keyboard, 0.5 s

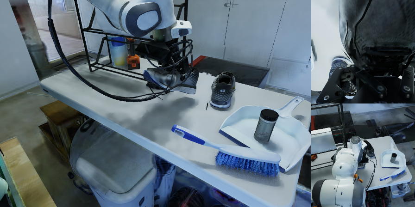R 69 340 726, 22 96 17, -67 3 74, 79. Camera 476, -1 54 84, 100 3 0

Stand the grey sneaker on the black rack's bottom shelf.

> a92 w19 i2 e18 l4 x40
